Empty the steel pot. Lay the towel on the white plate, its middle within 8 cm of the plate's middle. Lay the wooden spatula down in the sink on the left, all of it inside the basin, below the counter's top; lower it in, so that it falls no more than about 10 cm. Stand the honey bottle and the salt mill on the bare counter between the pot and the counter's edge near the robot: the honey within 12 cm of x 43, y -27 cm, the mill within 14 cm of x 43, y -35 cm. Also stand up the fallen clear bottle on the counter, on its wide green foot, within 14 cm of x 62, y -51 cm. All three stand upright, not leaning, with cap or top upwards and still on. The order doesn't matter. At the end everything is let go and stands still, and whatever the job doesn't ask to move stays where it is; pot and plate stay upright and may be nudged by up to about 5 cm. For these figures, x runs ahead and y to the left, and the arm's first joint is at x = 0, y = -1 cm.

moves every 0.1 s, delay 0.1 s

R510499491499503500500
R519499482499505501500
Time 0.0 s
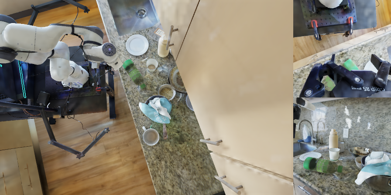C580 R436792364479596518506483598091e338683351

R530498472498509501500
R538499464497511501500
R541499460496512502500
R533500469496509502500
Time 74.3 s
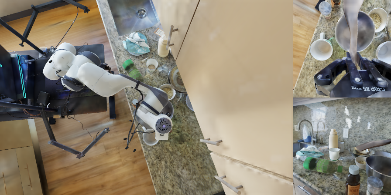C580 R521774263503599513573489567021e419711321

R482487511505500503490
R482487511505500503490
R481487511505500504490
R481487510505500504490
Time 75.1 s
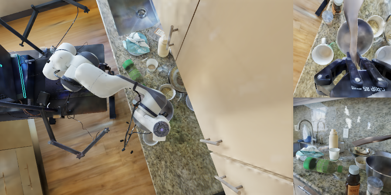C580 R517772264501598518573487567021e418710320

R489491508502501503490
R489491508502501503490
R489491507502501502490
R492492506
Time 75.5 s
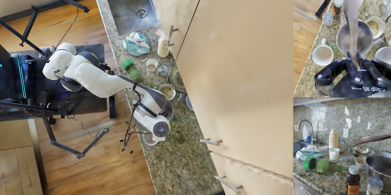C580 R516772265500598519573487567021e417710321

R494494504
R495498503
R497502502
R498503501
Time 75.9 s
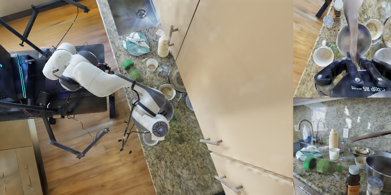C580 R514769266499598520573487567021e416709321

R499503500
hold
hold
R502499499
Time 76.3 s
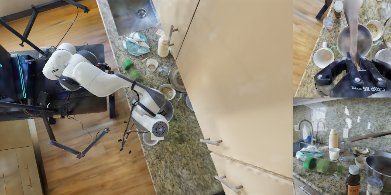C580 R514770267498598521574487566021e416708321

R502499499
R502500499
R502501498
R502501498
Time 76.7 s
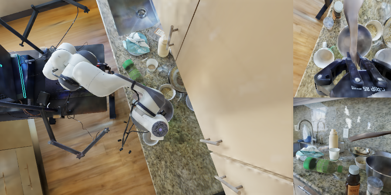C580 R514770267499598521574487566021e416708321

R502501499
hold
hold
hold
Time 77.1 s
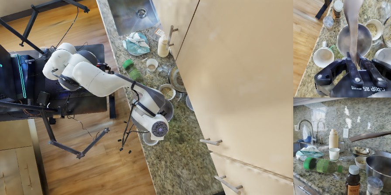C580 R514770266499598520574487566021e416708321

hold
R497501512
R494501525
R490501538500501501490
R486500548501502501490
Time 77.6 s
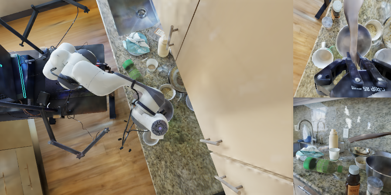C580 R514771270500598521574486566021e414705324

R482499552
R483499539
R482499539500502500490
R482500540
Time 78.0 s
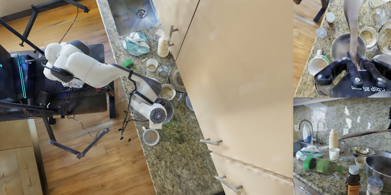C580 R511771283499598521575487565021e408697331

R482501545500503500490
R486501538
R486500540
R486500541500502499490
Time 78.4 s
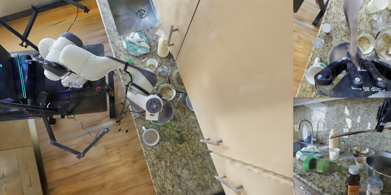C580 R507772295499598522577487563021e402691337

R486500545
R488499537
R488498538500501499490
R488498540500502499490
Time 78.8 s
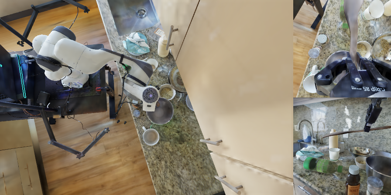C580 R504773307500597522578486562021e396687341

R488498544
R490497535
R490497537500502499490
R490497538
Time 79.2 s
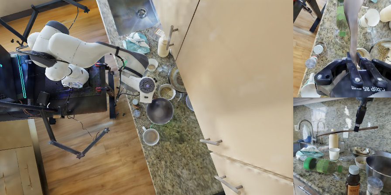C580 R500773318500597523579486560021e390684345

R490498543500502499490
R492497535
R492497536499502498490
R492497538
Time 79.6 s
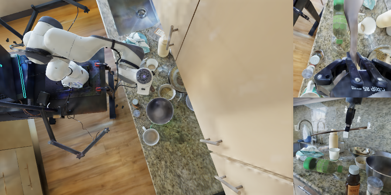C580 R497774330500597524580486558021e384682349

R491498543500502499490
R494497535
R494497536
R495497537499502499490
